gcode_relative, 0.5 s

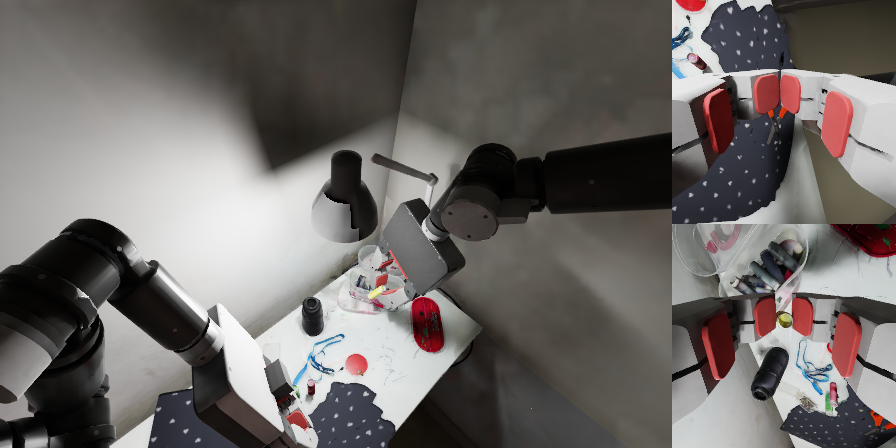R 482 -118 115, 16 21 -96, -88 -40 -24, 16. L 183 36 165, -17 -38 -91, -88 -36 31, 7. Base. Camera 77 -1 757, 69 -2 -72, -1 -100 1

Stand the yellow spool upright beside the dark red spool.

T1 G91 G1 X-19.2 Y17.3 Z-1.2 A3.5 B7.7 C-23.6 S15.7
T2 G91 G1 X0.0 Y0.0 Z0.0 A0.0 B0.0 C0.0 S6.0
